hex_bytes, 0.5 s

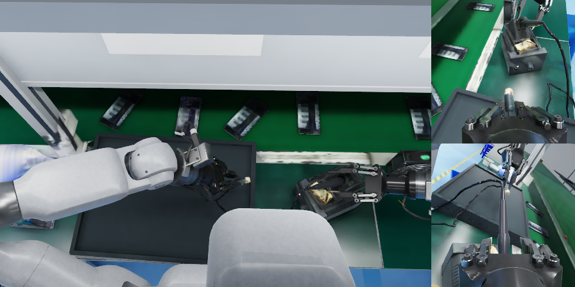R 288 933 331, -89 41 19, -3 -48 88, 49. L 46 934 335, 63 77 14, 22 0 -97, 16. Camera 1110, -1 90 43, 100 2 0

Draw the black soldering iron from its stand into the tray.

7FF7FF8357F48037F7FFF800800800800800800FFF
